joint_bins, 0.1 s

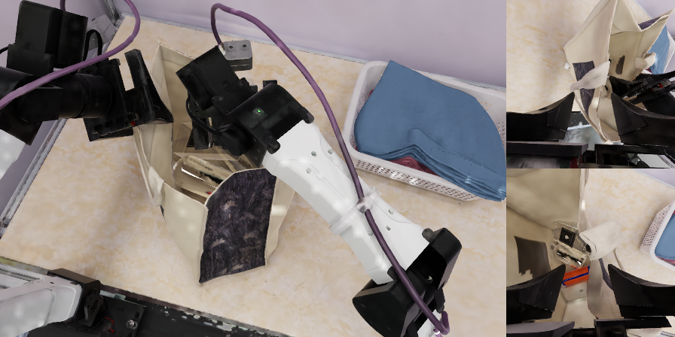R joints 57 127 134 -61 25 28, 339 103 219, 63 21 -75, 33 -94 2, 87. L joints -3 70 81 -61 11 -30, 286 237 277, 61 -22 -76, 23 -87 44, 76. Camera -11 -4 801, 44 9 -89, 24 -97 2

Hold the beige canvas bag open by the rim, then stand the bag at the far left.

128 128 128 128 128 128 255 128 128 128 128 128 128 219
